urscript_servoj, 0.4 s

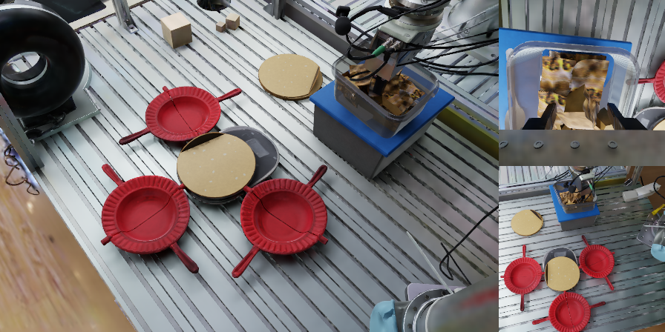R joints -38 -97 99 -92 -89 135, 414 -181 199, 0 0 -100, -13 99 0, 60. Camera 141 399 729, 44 -39 -81, -65 -76 2
servoj([-0.6568, -1.6882, 1.7331, -1.6114, -1.5603, 2.3589])
rq_move(113)

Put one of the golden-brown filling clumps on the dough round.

servoj([-0.6568, -1.6882, 1.7370, -1.6157, -1.5603, 2.3591])
rq_move(119)
